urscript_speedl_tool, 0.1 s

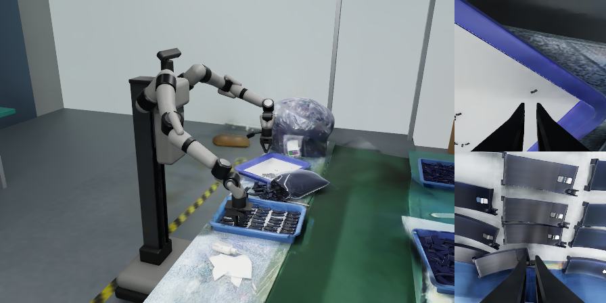R 44 807 1371, -1 100 2, 98 1 -20, 8. L 216 760 2093, 0 100 0, 17 0 99, 11. Camera 836, 0 34 94, 100 0 0

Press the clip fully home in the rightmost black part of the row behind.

speedl(in_tool([-0.006, 0.001, 0.002, 0.00, 0.00, 0.00]), a=5) # right
rq_move(236) # right
speedl(in_tool([0.000, 0.000, 0.000, 0.00, 0.00, 0.00]), a=5) # left
rq_move(221) # left
